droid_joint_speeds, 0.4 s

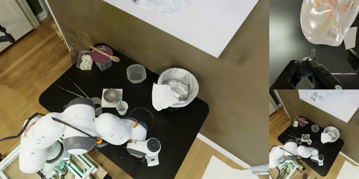R joints -40 39 -9 -119 15 157 25, 364 -440 43, 1 0 -100, 100 6 1, 61. Camera 164 -451 1291, 38 28 -88, 63 -78 2

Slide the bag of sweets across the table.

[-0.04, 0.11, 0.05, 0.00, 0.02, 0.13, -0.11, 0.30]
